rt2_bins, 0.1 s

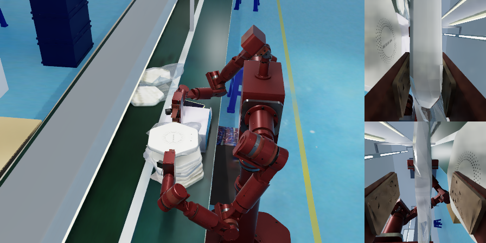R 380 -5 226, 3 100 -3, 1 -3 -100, 45. L 349 243 226, 8 -100 0, 0 0 100, 20. Camera 122 1552 1300, 11 -82 -56, -99 -14 0

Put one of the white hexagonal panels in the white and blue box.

0 128 132 129 127 127 128 98 129 123 128 128 128 128 255
